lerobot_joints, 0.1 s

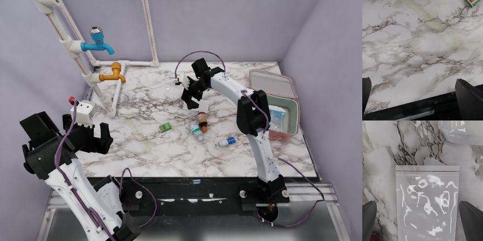R joints 27 139 120 -47 -26 -45, 459 -11 50, 12 56 -82, 98 -22 -1, 89. L joints 38 43 66 -77 39 41, 161 326 263, 74 -20 -64, -26 -97 1, 89. Camera -110 44 852, 49 -1 -87, -1 -100 0
{"right_j1.pos": 26.9, "right_j2.pos": 138.6, "right_j3.pos": 119.6, "right_j4.pos": -46.9, "right_j5.pos": -25.7, "right_j6.pos": -44.7, "right_grip.pos": 100, "left_j1.pos": 38.5, "left_j2.pos": 43.3, "left_j3.pos": 66.4, "left_j4.pos": -77.1, "left_j5.pos": 38.9, "left_j6.pos": 40.6, "left_grip.pos": 100}

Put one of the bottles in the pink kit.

{"right_j1.pos": 27.0, "right_j2.pos": 133.5, "right_j3.pos": 115.8, "right_j4.pos": -47.7, "right_j5.pos": -24.0, "right_j6.pos": -41.4, "right_grip.pos": 96, "left_j1.pos": 38.5, "left_j2.pos": 43.3, "left_j3.pos": 66.4, "left_j4.pos": -77.1, "left_j5.pos": 38.9, "left_j6.pos": 40.6, "left_grip.pos": 100}
